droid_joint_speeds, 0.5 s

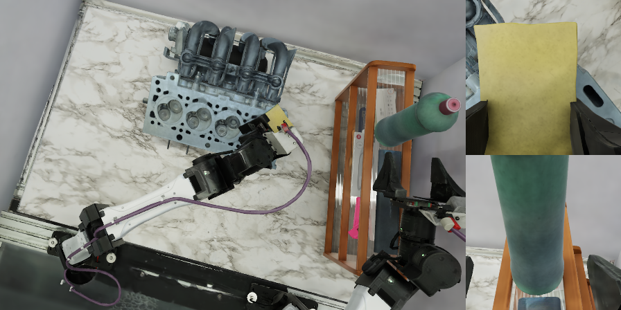R joints -29 75 67 18 -37 7, 413 -413 412, 98 15 14, 15 -99 -2, 87. L joints -50 130 125 -26 -20 8, 446 -130 224, 78 -41 -48, -58 -75 -30, 57. Camera 249 -94 1072, 13 4 -99, 25 -97 0

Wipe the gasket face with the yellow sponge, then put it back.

[0.00, 0.00, 0.00, 0.00, 0.00, 0.00, 0.00, 0.03, 0.10, -0.07, 0.20, 0.08, 0.07, 0.40]
